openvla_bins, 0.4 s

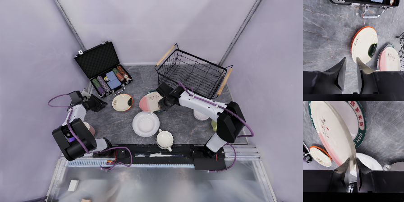R 63 37 826, -7 16 98, 58 81 -9, 14. L -326 25 873, 24 -20 95, 66 -68 -31, 22. Camera 851, -3 -49 -87

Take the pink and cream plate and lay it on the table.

128 128 128 128 128 128 0 162 129 123 116 148 123 86
